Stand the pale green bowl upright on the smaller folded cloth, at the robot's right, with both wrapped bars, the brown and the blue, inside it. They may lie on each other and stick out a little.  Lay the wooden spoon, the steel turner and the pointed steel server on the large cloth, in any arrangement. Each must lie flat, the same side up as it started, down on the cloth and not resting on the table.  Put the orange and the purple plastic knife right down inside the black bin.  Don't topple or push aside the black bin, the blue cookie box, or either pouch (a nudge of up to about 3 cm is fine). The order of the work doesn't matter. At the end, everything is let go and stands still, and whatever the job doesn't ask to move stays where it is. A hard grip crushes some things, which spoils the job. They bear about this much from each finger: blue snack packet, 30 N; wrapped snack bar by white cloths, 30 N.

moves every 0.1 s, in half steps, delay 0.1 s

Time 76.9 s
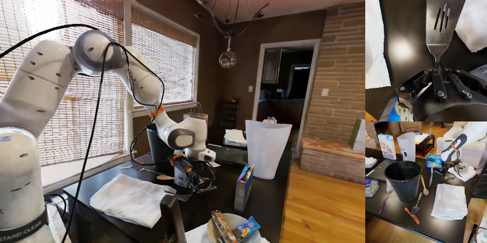C511 R519623427500600500447500585010e437482386

hold
R484496499498506502490
R470494501498510502490
R436492504498524502490
R401488504500534502490
R357482506500550502490
R328476505500560500490
R305472503502568498490
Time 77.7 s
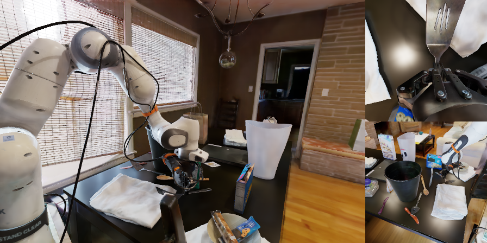C511 R508624429498600499463500593010e433480386

R297472501502572498490
R300474494502572498490
R307476491502570498490
R323482488503566495490
R337486489503562495490
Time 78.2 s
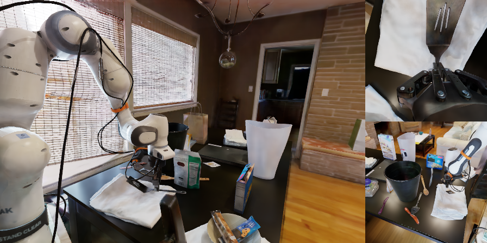C511 R474623433498600498506502600010e418471382

R368496488504550497490
R396502489504540497490
R433512490504528497490
R460520491504518497490
R476522492504510497490
